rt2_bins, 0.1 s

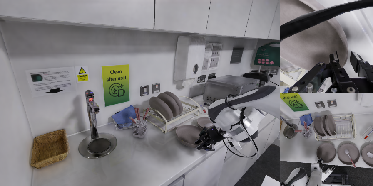R 433 -6 35, 55 15 -82, -66 68 -32, 30. Camera 142 627 555, 75 -58 -33, -61 -79 0

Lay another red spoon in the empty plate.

0 130 134 135 126 127 131 171
